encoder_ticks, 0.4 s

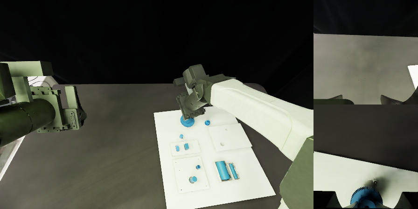R joints 16 116 89 -43 0 0, 406 -137 57, 32 9 -94, 27 -96 0, 30. L joints -1 72 71 -42 0 0, 333 245 234, 74 -1 -67, -1 -100 0, 72. Camera 142 13 564, 56 -3 -83, -5 -100 0
2228,3365,3060,1554,2049,2049,30,2041,2863,2857,1575,2050,2048,72

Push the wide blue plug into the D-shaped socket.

2228,3392,3067,1547,2053,2049,0,2041,2863,2857,1575,2050,2048,72
